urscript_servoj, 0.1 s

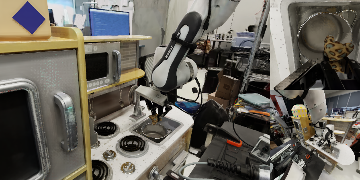R joints -17 57 -2 -99 -10 164 79, 625 -209 130, 10 -10 -99, 99 4 10, 26. Camera 236 404 530, 61 -71 -35, -74 -67 5
servoj([-0.2922, 0.9942, -0.0347, -1.7336, -0.1678, 2.8609, 1.3844])
rq_move(181)

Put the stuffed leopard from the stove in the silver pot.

servoj([-0.2880, 1.0177, -0.0376, -1.7177, -0.1676, 2.8718, 1.3894])
rq_move(255)
